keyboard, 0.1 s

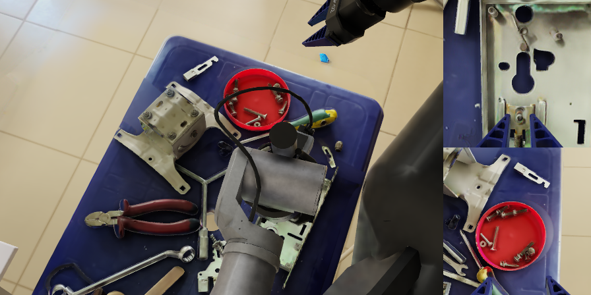R 140 775 578, -57 81 14, 27 3 96, 41. L 102 976 356, 15 95 26, 91 -3 -42, 17. Camera 1000, 0 90 43, 100 0 0

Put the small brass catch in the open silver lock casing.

R> x1 L> f1 x16
